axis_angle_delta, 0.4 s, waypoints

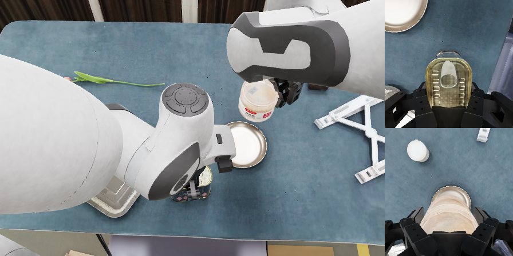R 463 -113 194, 0 0 -100, -68 -73 0, 78. L 269 38 84, -2 -1 -100, -96 -28 2, 51. Camera 3 -3 811, 49 6 -87, 12 -99 0

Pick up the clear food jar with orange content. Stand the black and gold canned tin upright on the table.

right rotation: 0.30 -0.80 0.52 0.2; gripper: 3.8
left position: 0.7 0.1 0.0; rotation: 0.62 -0.68 0.40 1.3; gripper: 1.1
